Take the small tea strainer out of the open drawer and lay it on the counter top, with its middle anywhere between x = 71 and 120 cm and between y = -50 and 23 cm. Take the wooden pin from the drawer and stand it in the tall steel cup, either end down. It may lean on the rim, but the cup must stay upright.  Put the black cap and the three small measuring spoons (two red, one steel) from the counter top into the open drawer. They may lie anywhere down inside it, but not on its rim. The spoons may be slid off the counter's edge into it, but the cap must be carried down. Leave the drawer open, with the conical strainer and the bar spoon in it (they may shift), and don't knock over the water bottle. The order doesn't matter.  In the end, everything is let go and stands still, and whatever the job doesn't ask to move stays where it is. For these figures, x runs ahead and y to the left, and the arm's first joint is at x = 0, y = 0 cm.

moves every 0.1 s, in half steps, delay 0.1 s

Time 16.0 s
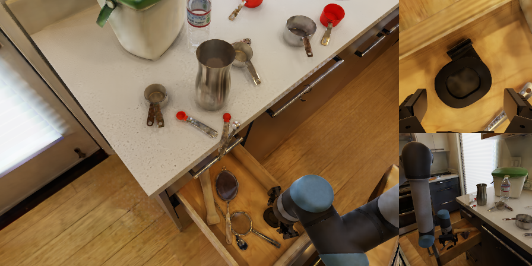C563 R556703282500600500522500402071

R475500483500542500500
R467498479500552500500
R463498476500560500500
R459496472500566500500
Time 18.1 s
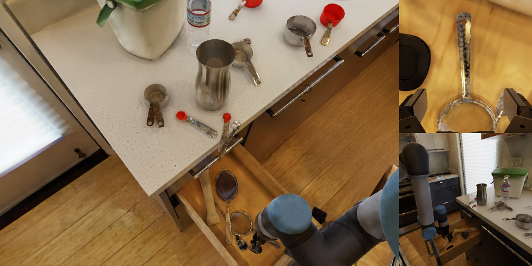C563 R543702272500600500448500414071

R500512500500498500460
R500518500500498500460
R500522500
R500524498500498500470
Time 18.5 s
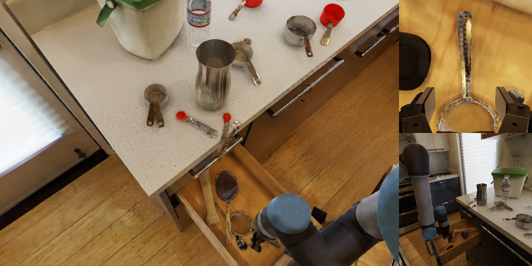C563 R543703272500600500449500414049

R500522498500498500484
R500522498500498500495
R500520498500498500495
R500518498
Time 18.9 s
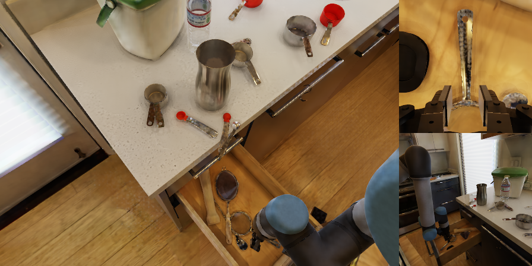C563 R542705272500600500449500414026

R500516498
R500516498
R502514498
R502514498
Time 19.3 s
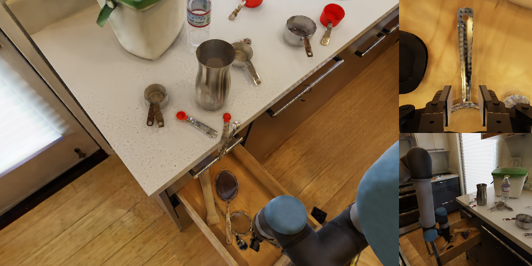C563 R542707273500600500449500414026

R502514496
R502514496
R502512498
R502512498
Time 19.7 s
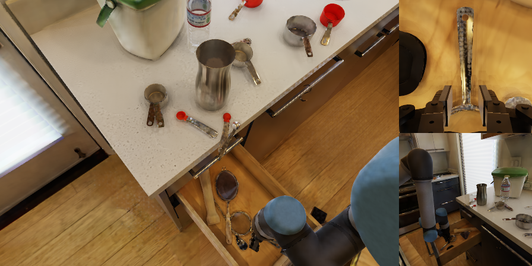C563 R542708272500600500449500414026

R502512498
R502512498
R502512498
R502512498
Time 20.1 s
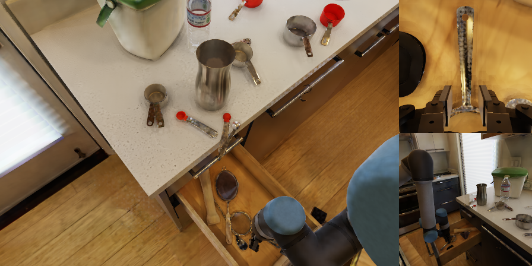C563 R542709272500600500449500414026

R502512498
R502510498
R502508498
R502508498
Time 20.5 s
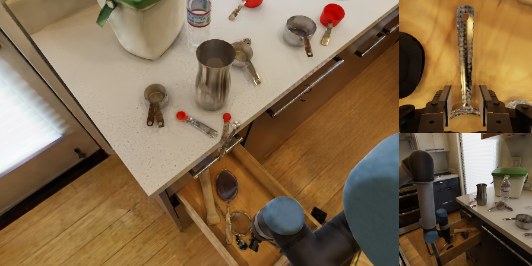C563 R542710273500600500449500414026

R502506496
R502506498
R502504498
hold
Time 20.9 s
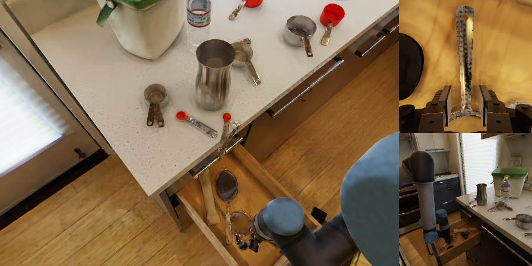C563 R542711272500600500450500414026

hold
hold
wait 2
R500498500500500500474
R500498500500500500474
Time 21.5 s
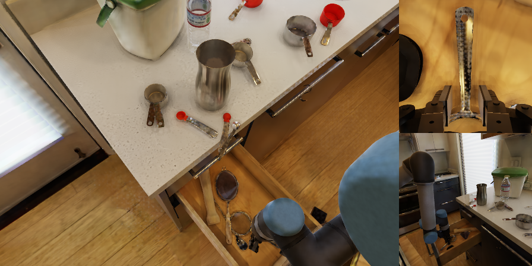C563 R542711272500600500450500414026

R500498500500500500474
hold
R500498500500500500488
R500498500500500500490
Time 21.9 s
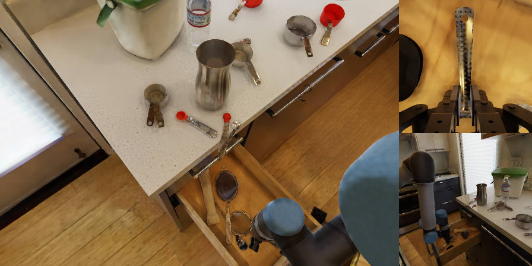C563 R542711272500600500450500414010

R500498500500500500490
R506496502500500500490
R514494501
R520490503
R526488505
R522484505
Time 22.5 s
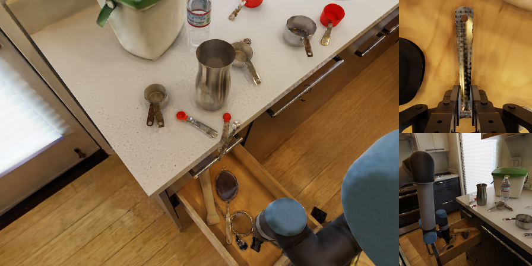C563 R544710272500600500450500413010

R518480505
R510460506
R504442508
R496408508
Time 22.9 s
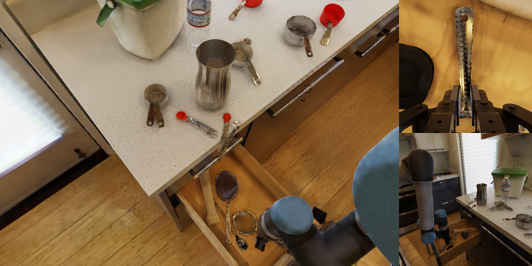C563 R546708272500600500450500413010

R490380508
R478360505500498500490
R468346503
R450342496
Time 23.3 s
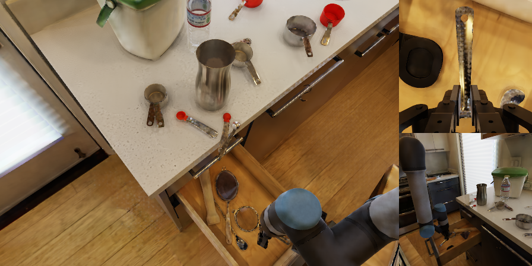C563 R545695274500600500450500413010

R438342491500496500490
R423346485
R413350482500494500490
R407352480
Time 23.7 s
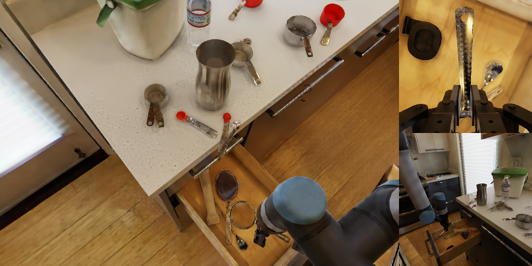C563 R538676273500600500451500413010

R403352480
R401354480500496500490
R399354482500496500490
R396356490500494500490
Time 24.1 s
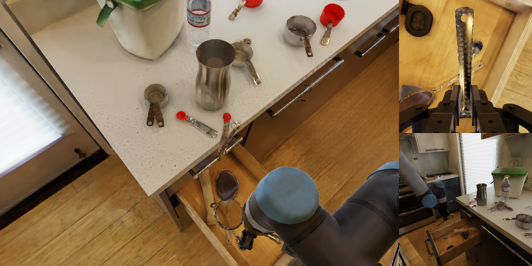C563 R527658271500600500453500412010

R390358497
R384364511
R381370523500496500490
R383384533
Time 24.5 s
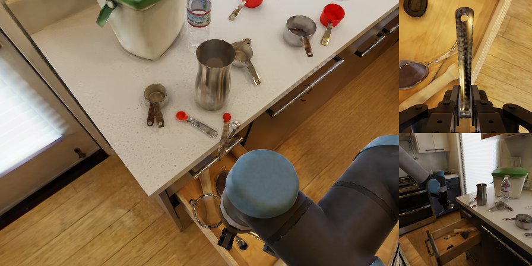C563 R514642271500600500455500411010

R388398541500496500490
R415426534
R443452522
R468474511
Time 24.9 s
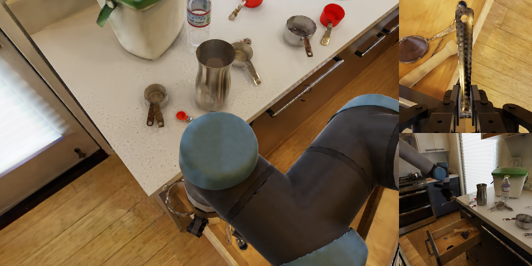C563 R501629275500600500456500410010

R482490505
R492498502
R496502500
hold
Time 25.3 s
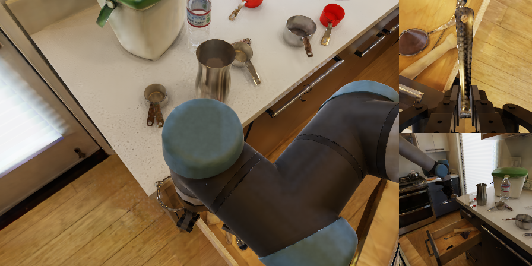C563 R498627276500600500457500410010

hold
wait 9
R490498510
R469500535
R439504571
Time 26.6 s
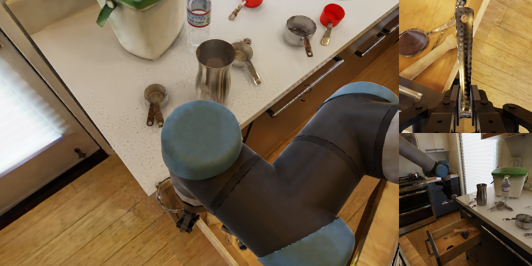C563 R498627276500600500457500410010

R408512606
R388520635
R376528651
R378534651
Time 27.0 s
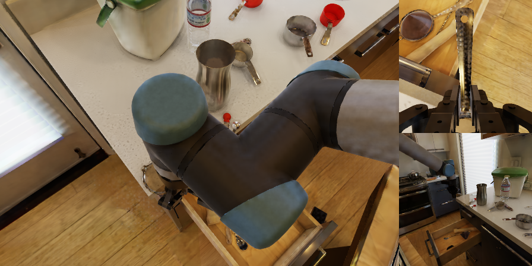C563 R488628287500600500457500410010

R394536637
R418532606
R449524570
R472516541
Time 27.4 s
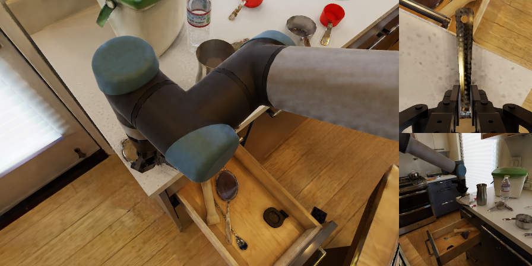C563 R476631302500600500457500410010

R487510523
R495506512
R498504506
R500502504
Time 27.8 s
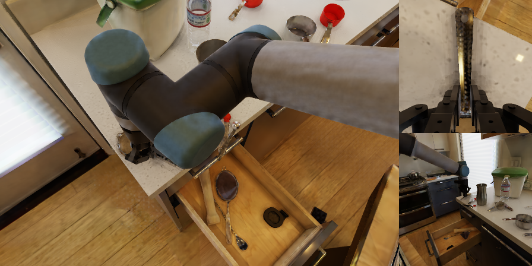C563 R472633307500600500457500410010

hold
hold
hold
hold
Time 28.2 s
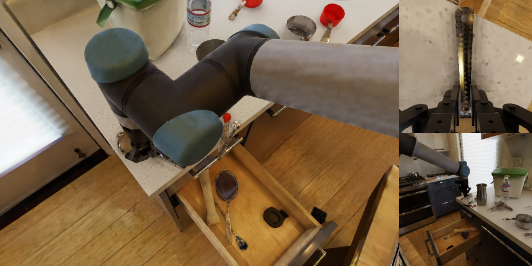C563 R472633308501600500457500410010

hold
R500500498500500502517
R500498498500500502517
R502480498500494502517
R502460500502486502517
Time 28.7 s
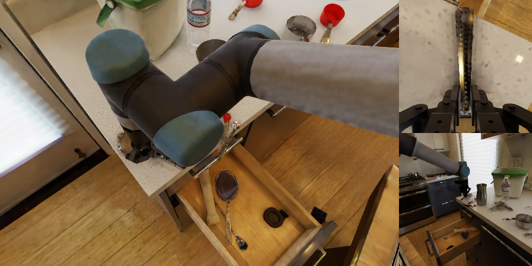C563 R472634307500600499457499410014

R504454500502470500508
R508454498502458500500
R508466498500462500500
R506476500500472500500
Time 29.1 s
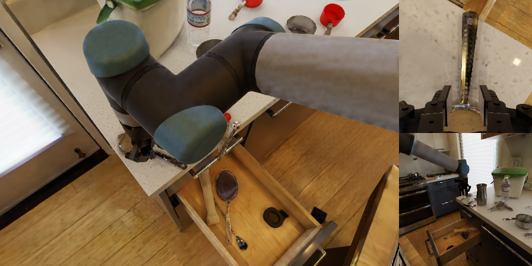C563 R473630307500600500466500406027

R504486500500484500500
R502490500500492500500
R502494500
R500494500
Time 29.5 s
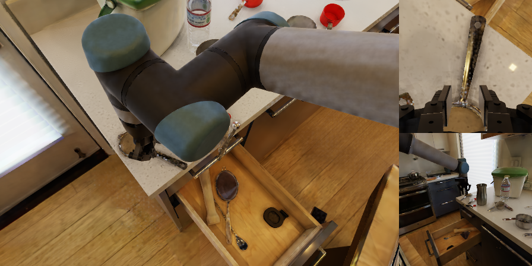C563 R473628307500600500475500403027

R500496500
hold
R502498500
R506498502500494500500
R514500501500486500500
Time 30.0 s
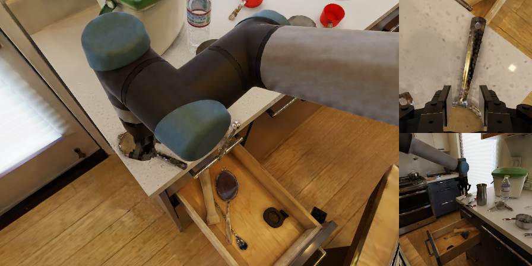C563 R474627307500600500475500403027

R524500503500474500500
R534502503500464500500
R542502504500454500500
R550502504500446500500
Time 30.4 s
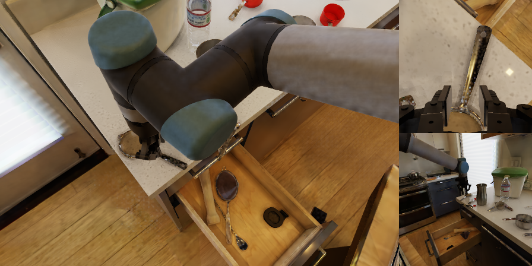C563 R476627307500600499485499401027

R558502504502438500500
R564502501502430500500
R570502501502426502500
R574502499500422502500
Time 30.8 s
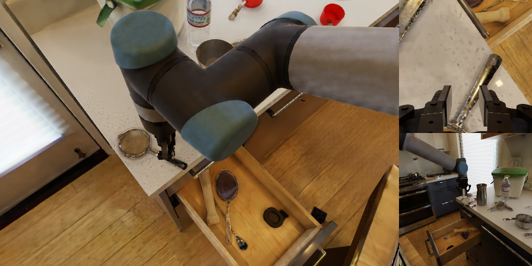C563 R483627307501600500510499400027

R576504497500420502500
R578504495500418500500
R578504493500418500500
R576504491500420500500
